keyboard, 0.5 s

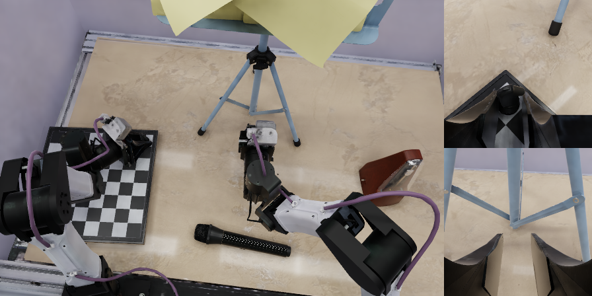R 88 791 408, 6 2 100, 100 -1 -5, 32. L -210 875 416, 71 22 66, 69 -3 -73, 24. Camera 918, 0 91 41, 100 0 0

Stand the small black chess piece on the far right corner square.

L> f1 w1 x7
